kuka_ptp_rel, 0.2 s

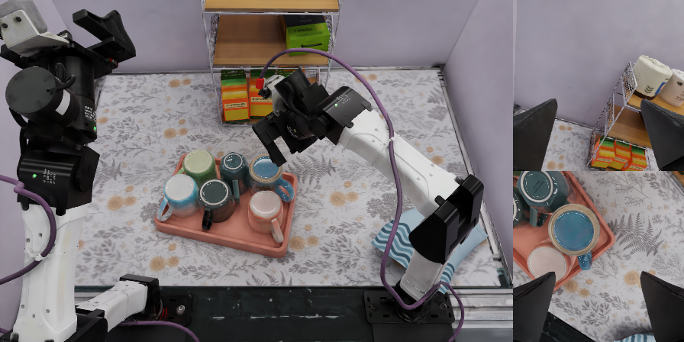R joints 42 101 105 -60 2 3, 310 -29 236, 44 34 -83, 63 -78 1, 90. L joints -10 63 97 -19 -18 -17, 309 293 574, 96 15 25, 5 -93 35, 90. Camera -185 26 975, 50 2 -86, 0 -100 -3

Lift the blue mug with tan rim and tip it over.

R: PTP_REL {A1 0.56, A2 2.08, A3 0.88, A4 -0.29, A5 -0.18, A6 0.17}
